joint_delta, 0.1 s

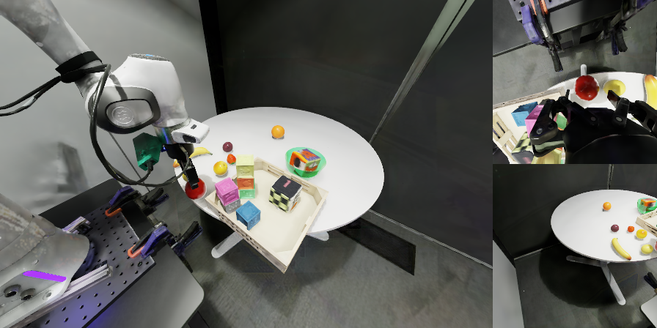R joints -7 2 -1 -162 1 163 8, 357 -52 84, -3 1 -100, 29 96 0, 88. Camera 204 -440 468, 57 50 -65, 64 -76 -2

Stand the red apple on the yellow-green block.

R505527496502479539514499
